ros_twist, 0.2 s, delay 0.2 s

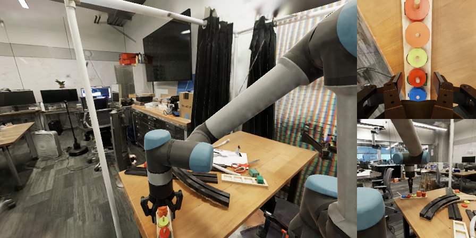R 361 332 70, 0 -1 -100, -51 -86 1, 48. Camera 29 543 512, 73 -64 -25, -67 -75 -3

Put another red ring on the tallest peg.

twist: {linear: {x: 0.007, y: -0.003, z: -0.038}, angular: {x: 0.00, y: 0.00, z: 0.00}}
gripper: {position: 0.048}
